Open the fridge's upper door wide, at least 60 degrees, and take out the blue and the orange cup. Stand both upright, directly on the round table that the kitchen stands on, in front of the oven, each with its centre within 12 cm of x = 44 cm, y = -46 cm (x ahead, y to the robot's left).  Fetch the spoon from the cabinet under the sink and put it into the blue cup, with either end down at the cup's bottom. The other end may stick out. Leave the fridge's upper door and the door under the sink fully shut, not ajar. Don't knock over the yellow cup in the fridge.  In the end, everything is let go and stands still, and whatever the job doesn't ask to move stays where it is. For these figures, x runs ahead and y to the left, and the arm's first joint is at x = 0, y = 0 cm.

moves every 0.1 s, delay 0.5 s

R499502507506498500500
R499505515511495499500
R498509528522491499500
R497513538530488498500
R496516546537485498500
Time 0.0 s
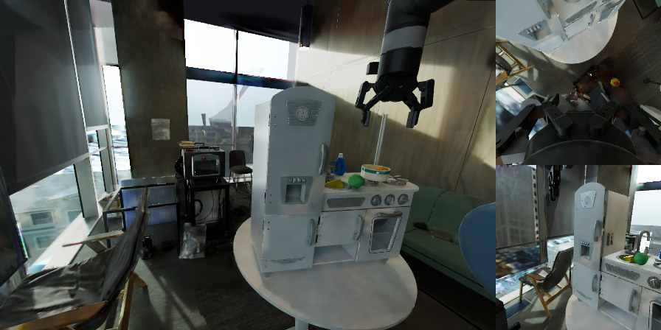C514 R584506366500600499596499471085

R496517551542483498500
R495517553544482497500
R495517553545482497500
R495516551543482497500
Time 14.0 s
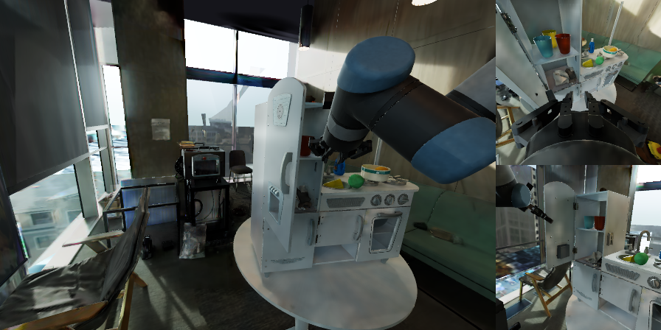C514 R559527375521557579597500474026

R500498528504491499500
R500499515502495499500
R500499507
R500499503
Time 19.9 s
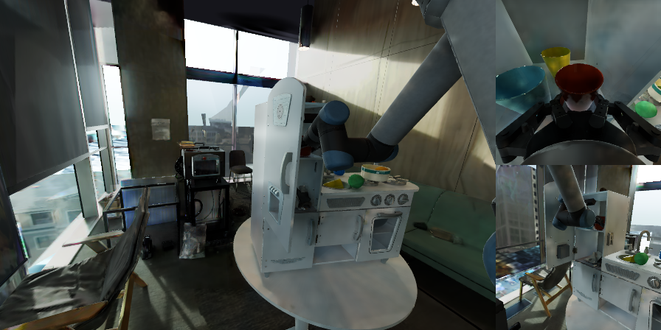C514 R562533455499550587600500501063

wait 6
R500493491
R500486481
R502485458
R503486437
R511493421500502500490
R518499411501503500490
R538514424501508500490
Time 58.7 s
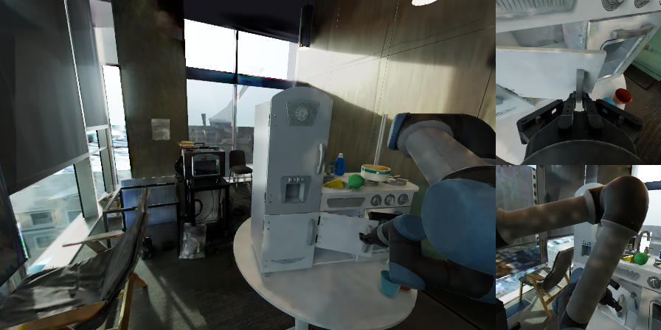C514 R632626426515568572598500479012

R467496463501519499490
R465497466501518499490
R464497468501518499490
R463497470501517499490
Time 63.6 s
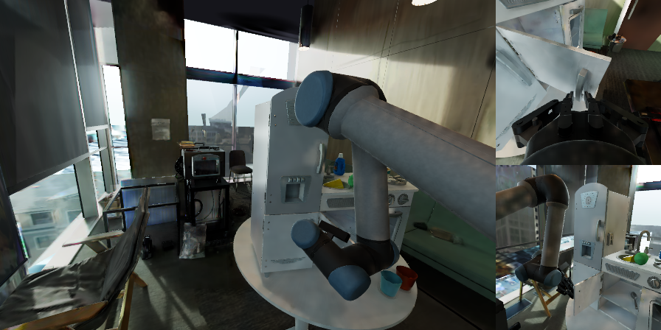C514 R585624393561567543558499419024

R545446519503465500500
R557463527505465499500
R567478534506465498500
R573488539506464498500
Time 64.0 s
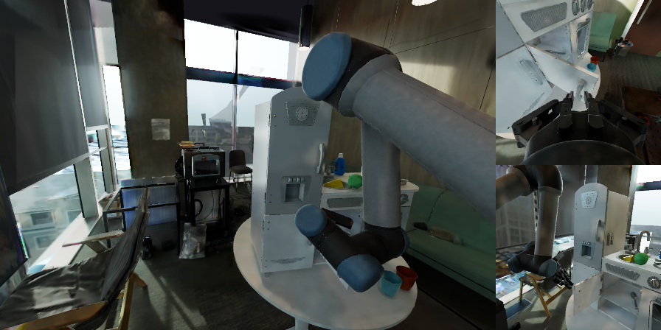C514 R582608390555567550568499427024

R574501545508464497500
R573512551509464497500
R562528558511466497500
R553542563512468497500
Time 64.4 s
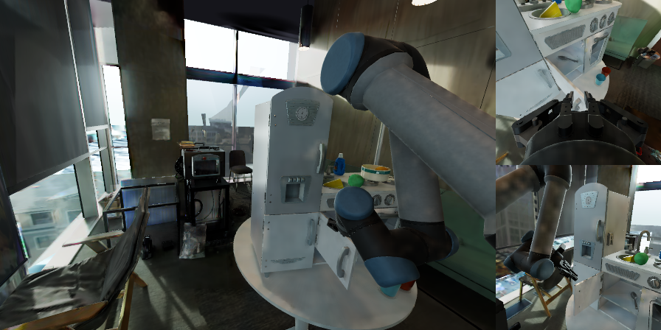C514 R591595393538567564586500449024

R538556566513473498500
R526567567513476499500
R516572566512480499500
R509574565511482500500
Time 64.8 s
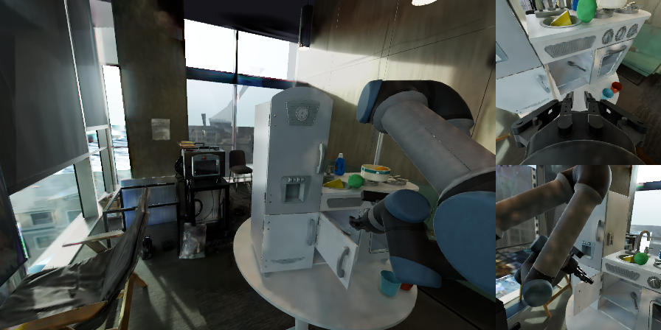C514 R608596404517564575597501477024

R506565556510485500500
R504555547508488500500
R503538532506492500500
R502524521504495500500
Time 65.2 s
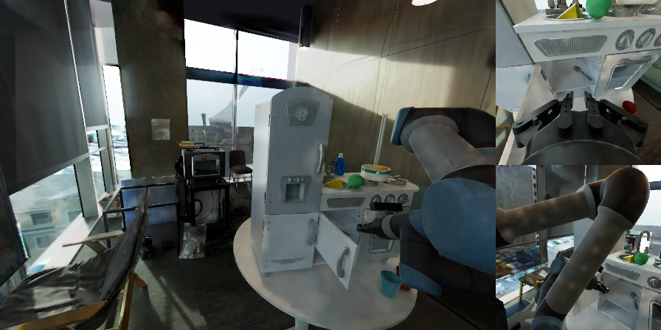C514 R618608419499556583600501501024

R502513512502498500500
R502506506
R502502504
R502501502
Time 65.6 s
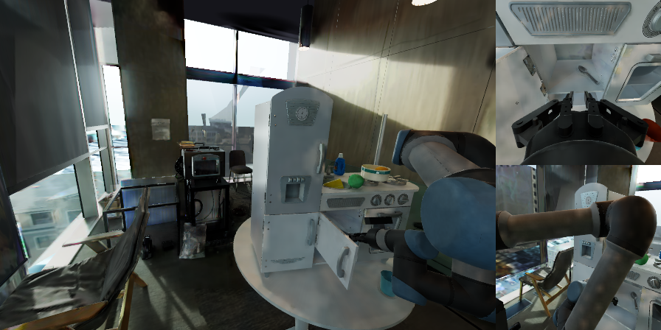C514 R619624433487549586599500514024

R502500502
hold
hold
hold
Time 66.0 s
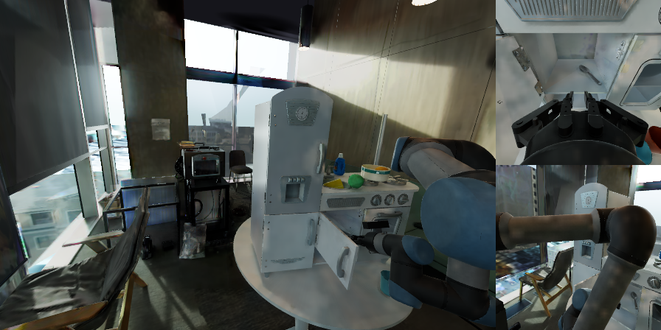C514 R619628436485547587599500517024

hold
hold
R501503510501503500522
R503506521503507500522
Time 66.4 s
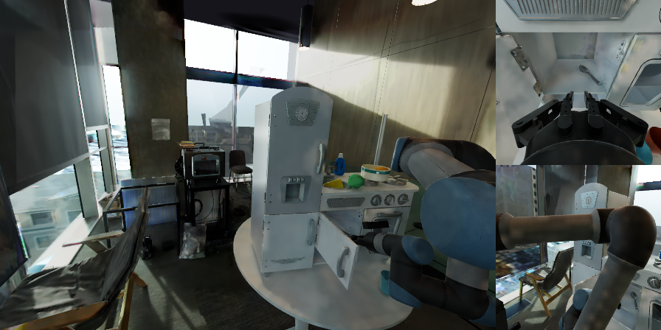C514 R620629437485547587599500517024

R505512537505513500522
R507517550506518500522
R508520559507521500515
R508521565508523500500
R508518566507520500500
R507516566506517501500
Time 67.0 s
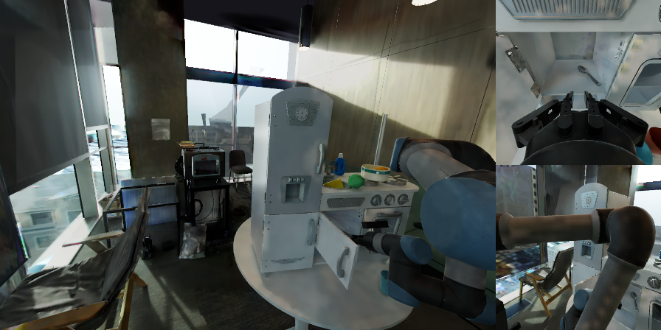C514 R620629439487546588599500515028

R506511559504511501500
R505508552503507500500
R503505536501504500500
R501504523
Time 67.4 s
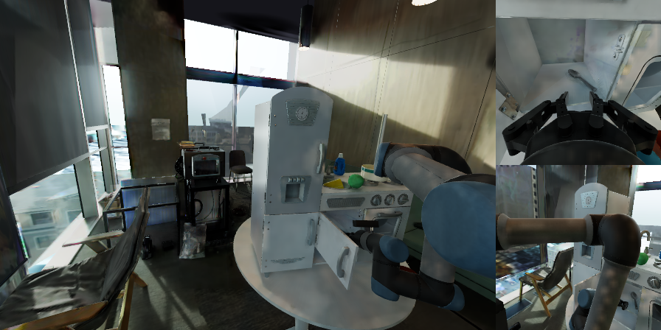C514 R623634452502542591600499499046

R500503512
R499502505
R499502502
R499502500
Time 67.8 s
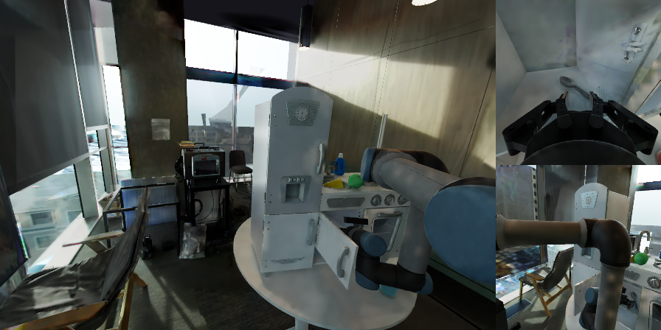C514 R624637467512538592599500487046

R499502500
hold
hold
hold
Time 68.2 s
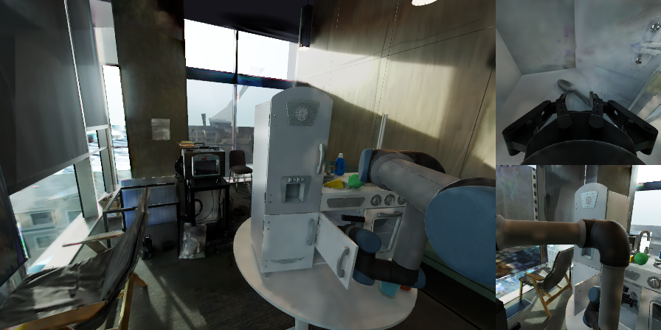C514 R625637471513538592599500486046

hold
hold
hold
R501501510
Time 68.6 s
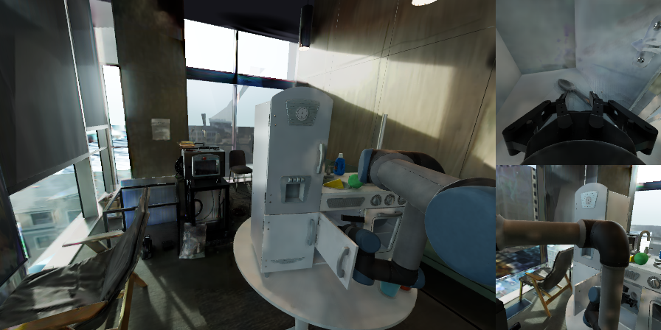C514 R625637471513538592599500486046

R502503519
R503507523
R503510525
R502512520
R502513516
R501511511
R501508506
R500505504
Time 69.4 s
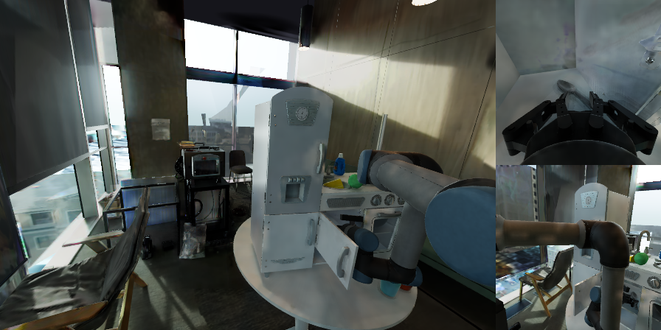C514 R625638475513538592599500486046

R500502502
hold
hold
hold
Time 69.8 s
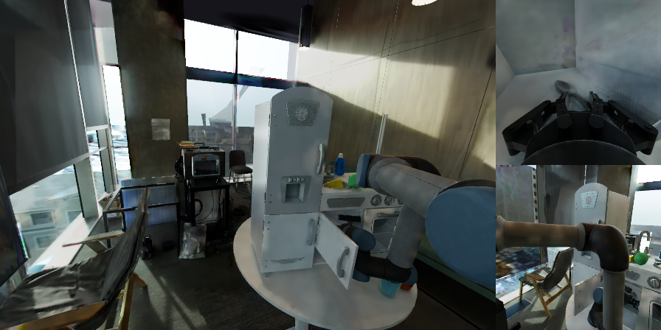C514 R626641479513538592599500486046

R500501500500500500460
R500501499500500500460
R500501499500500500460
hold
